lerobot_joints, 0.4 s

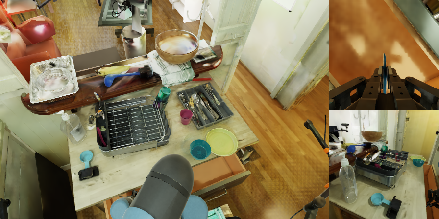R joints -140 -77 158 -176 -107 170, 176 232 -63, 26 -15 -95, -72 63 -30, 7. Camera -104 169 1069, 55 -22 -80, -36 -93 0
{"j1.pos": -139.7, "j2.pos": -77.5, "j3.pos": 157.7, "j4.pos": -176.4, "j5.pos": -106.6, "j6.pos": 170.1, "grip.pos": 8}

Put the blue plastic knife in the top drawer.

{"j1.pos": -139.7, "j2.pos": -57.0, "j3.pos": 156.7, "j4.pos": -197.0, "j5.pos": -108.1, "j6.pos": 190.2, "grip.pos": 0}
